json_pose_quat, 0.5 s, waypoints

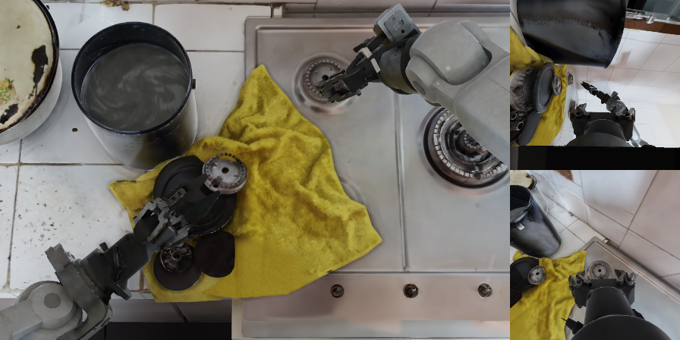R 646 -143 92, 35 37 -86, 71 -71 -1, 89. L 428 42 175, 64 -75 12, -2 14 99, 89. Camera 125 -22 1222, 30 0 -95, 1 -100 0
{"right": {"position": [0.646, -0.143, 0.092], "rotation": [0.106, -0.891, -0.367, -0.243], "gripper": 0.089}, "left": {"position": [0.428, 0.042, 0.175], "rotation": [0.712, 0.613, 0.254, 0.231], "gripper": 0.089}}

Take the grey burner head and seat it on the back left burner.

{"right": {"position": [0.647, -0.146, 0.105], "rotation": [0.104, -0.890, -0.369, -0.246]}, "left": {"position": [0.429, 0.042, 0.175]}}
